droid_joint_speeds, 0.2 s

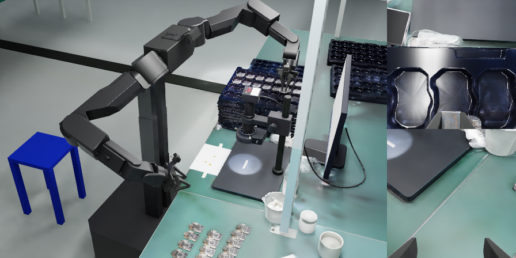R joints 44 58 -24 -99 -43 44 1, 370 -392 152, 65 60 -47, 67 -74 -1, 50. L joints 96 -60 -113 79 64 -61 -23, 545 306 245, 5 -51 -86, -99 -11 0, 13. Torso joints 60. Base. Camera 967 -1564 1295, -36 74 -56, 90 43 0

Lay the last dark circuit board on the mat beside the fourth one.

[-0.01, 0.25, 0.24, -0.54, 0.04, 0.18, 0.11, 0.49, 0.03, -0.20, -0.11, 1.13, 0.33, 0.81, -0.39, 1.00, 0.000, 0.000, 0.000, 0.00]
